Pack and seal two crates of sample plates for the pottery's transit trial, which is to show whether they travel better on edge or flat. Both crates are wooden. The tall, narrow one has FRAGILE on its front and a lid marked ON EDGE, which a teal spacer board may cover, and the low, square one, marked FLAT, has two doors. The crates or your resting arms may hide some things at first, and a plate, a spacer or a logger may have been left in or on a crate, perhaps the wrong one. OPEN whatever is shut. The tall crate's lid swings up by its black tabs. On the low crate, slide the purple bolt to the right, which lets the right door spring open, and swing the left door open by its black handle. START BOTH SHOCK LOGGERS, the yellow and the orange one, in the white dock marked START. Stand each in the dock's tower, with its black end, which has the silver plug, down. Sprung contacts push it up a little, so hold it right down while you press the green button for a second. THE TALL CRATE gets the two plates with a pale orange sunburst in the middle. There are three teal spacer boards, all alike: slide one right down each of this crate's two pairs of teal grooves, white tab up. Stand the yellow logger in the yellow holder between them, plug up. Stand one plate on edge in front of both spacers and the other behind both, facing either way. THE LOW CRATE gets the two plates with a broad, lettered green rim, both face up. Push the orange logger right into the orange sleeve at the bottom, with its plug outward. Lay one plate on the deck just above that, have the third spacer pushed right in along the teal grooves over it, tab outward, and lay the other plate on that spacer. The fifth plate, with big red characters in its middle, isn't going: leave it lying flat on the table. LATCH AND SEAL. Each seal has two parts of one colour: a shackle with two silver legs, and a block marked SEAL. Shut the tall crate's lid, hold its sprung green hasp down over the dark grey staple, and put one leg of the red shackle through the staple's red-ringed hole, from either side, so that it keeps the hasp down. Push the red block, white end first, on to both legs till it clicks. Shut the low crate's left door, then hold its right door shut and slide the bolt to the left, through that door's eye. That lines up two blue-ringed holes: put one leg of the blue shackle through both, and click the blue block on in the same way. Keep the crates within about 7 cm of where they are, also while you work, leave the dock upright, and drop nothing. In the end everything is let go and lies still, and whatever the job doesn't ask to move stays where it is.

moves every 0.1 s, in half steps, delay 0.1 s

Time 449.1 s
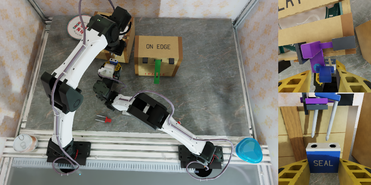C571 R469694357527499596596502473037 L472669363489594533592522467027

L500500500500500500484
L500500500500500500485
L500500500500500500485
L496480500501494487490
L494464499501490475490
L495462497502490473490
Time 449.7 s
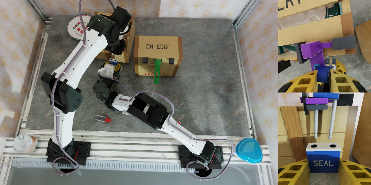C571 R469694357527499596596502473037 L472669362490594533592522467016

R504508509497500498490 L494458499501488468490
R507514516 L496454500502488466490
R508520519495498497490 L497454501502488466490
R509518520 L498456499503490472490
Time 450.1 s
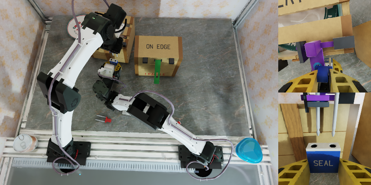C571 R469695357527500596596500473037 L471668363498595530595511470016

R510512522 L498466499503492479490
R509506524 L500474500503494483490
R509502524502498501490 L497480501504494486490
R507498523 L496482502503494488490
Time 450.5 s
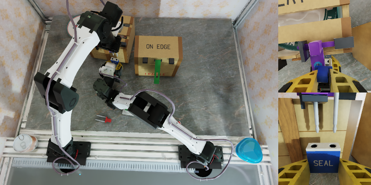C571 R470696359527501596596499473037 L471668363503596529596506472016

R509496524502498504490 L495484504503494488490
R506500517 L495480504503494488490
R503502514 L496480502504494489490
R500502512 L496478502503494490490
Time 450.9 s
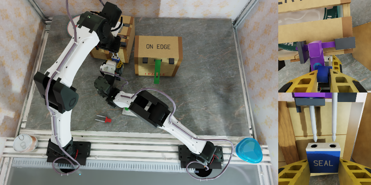C571 R471695361528501596596500472037 L471669363504596528596504472016

R501502510 L496478502503494490490
R501504510 L496476502505494491490
R501504510 L496476502505494491490
R500504507 L496476502505496491490
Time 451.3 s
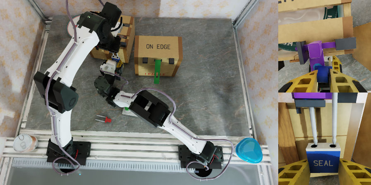C571 R471694361527501596596500473037 L471669363504596527596503472016

R501504505 L497478501504496493490
R501504503 L499484502505498496490
L499494502
hold
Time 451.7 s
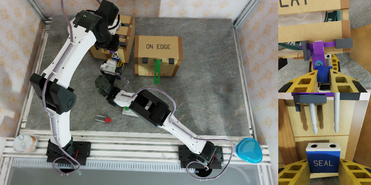C571 R471695362526501596596500474037 L470666363507595529597501474016

L501504503
L501504503
hold
hold
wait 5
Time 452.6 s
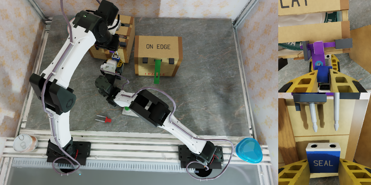C571 R471695362526501596596501474037 L470665363507595530597500474016

hold
R503492499500502496490
R505484499499502490490
R508480498499502486490
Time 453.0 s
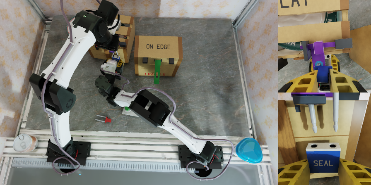C571 R471695362526500596596501474037 L470665363507595530597500474016

R511476497499502483490
R511478497498502485490
R510484499497502489490
R510488499498502492490
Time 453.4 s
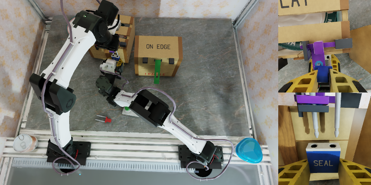C571 R471693362526499596596497474037 L470665363508595530597500474016

R511488497497502493490
R509488496497502493490
R509488496499502495490
R508486498
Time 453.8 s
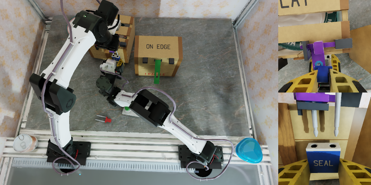C571 R472694362527499596596495473037 L470665363508595530597500474016

R505480499
R504478500
R502476501
R500476500
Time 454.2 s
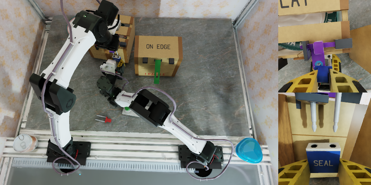C571 R472695362527500596596491473037 L470665363508595530597500474016

R500484500
R500496500
hold
R500506500
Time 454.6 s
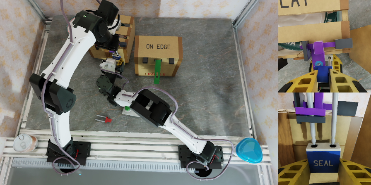C571 R472691362527499596596494473037 L470665363508595530597500474016

R500506500
R500506500
R500506500
R500506500
R500506500
R500506500
R500506500
R500506500
R498506499
R500506500
R498496499
R497486498500498500490
R496486500
R497486498
R498486499
R498486499
R498486499
R498486499
R498486499
R498488499
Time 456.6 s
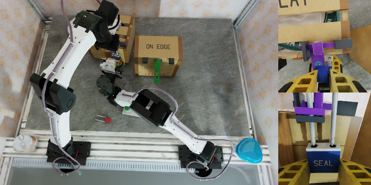C571 R472691362527499596596494473037 L471666363508595530597500474016

R498492499
R498494499
R498494499
R498496499
